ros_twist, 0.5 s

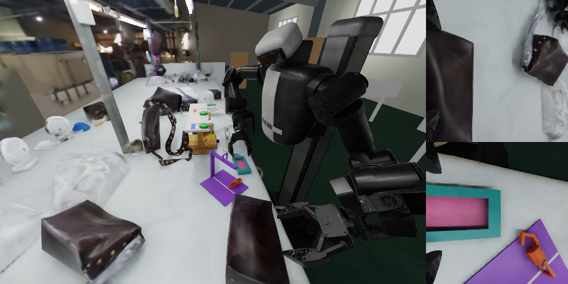R 165 -108 51, 1 51 -86, 100 -3 -1, 92. L 264 444 209, 75 -33 -57, -38 -92 3, 92. Camera 482 658 662, -15 -84 -52, -98 18 -1

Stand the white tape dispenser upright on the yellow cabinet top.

right_twist: {linear: {x: 0.009, y: -0.027, z: 0.002}, angular: {x: 0.03, y: 0.04, z: -0.05}}
right_gripper: {position: 0.092}
left_twist: {linear: {x: 0.000, y: 0.000, z: 0.000}, angular: {x: 0.00, y: 0.00, z: 0.00}}
left_gripper: {position: 0.092}
